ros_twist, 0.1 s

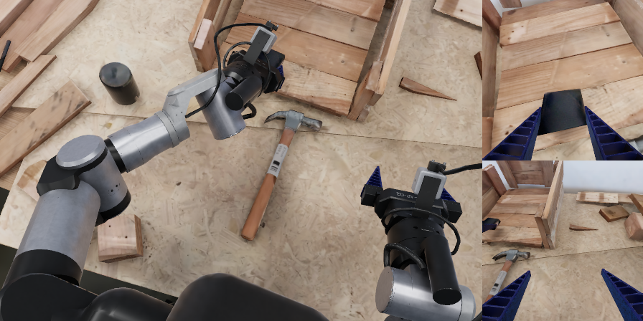R 440 -215 252, 82 14 -56, 17 -99 0, 103. L 635 125 112, 76 -14 -63, -18 -98 0, 60. Camera 149 4 1120, 23 9 -97, 36 -93 0

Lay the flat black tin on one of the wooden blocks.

right_twist: {linear: {x: 0.000, y: 0.000, z: 0.000}, angular: {x: 0.00, y: 0.00, z: 0.00}}
right_gripper: {position: 0.103}
left_twist: {linear: {x: -0.102, y: 0.061, z: -0.019}, angular: {x: 0.00, y: 0.00, z: 0.00}}
left_gripper: {position: 0.020}
